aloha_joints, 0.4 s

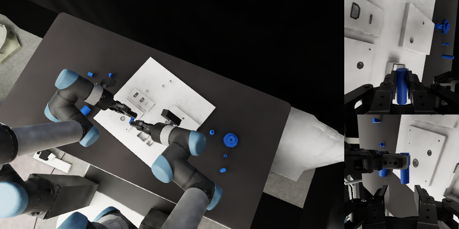R joints -197 -85 135 -117 -38 -28, 407 -29 122, 0 82 -57, 0 -57 -82, 35. L joints -203 -66 132 -182 -136 -33, 445 19 98, 1 -78 -63, -2 -63 78, 14. Camera 269 -231 1130, 22 9 -97, 39 -92 0
[-3.537, -1.158, 2.303, -3.178, -2.365, -0.583, 0.16, -3.430, -1.484, 2.348, -2.045, -0.667, -0.485, 0.41]

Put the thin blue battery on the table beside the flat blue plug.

[-3.516, -1.210, 2.122, -2.652, -1.857, -0.254, 0.00, -3.430, -1.484, 2.348, -2.046, -0.666, -0.485, 0.40]
